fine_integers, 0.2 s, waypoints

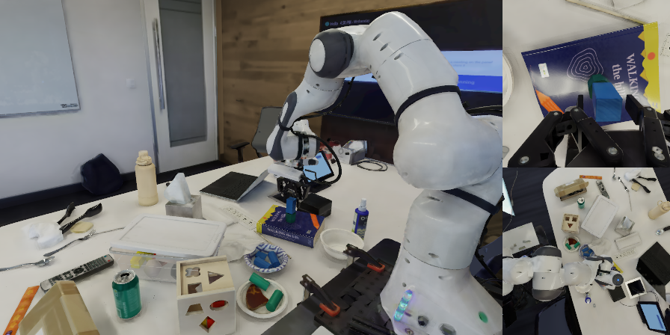R 563 -281 128, 0 0 -100, 99 16 0, 59. Camera -98 565 661, 69 -64 -34, -67 -74 2
56310,-28128,12780,-20270,-23941,20,5886

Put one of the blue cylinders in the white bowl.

56410,-28177,12923,-20319,-24016,-10,5800
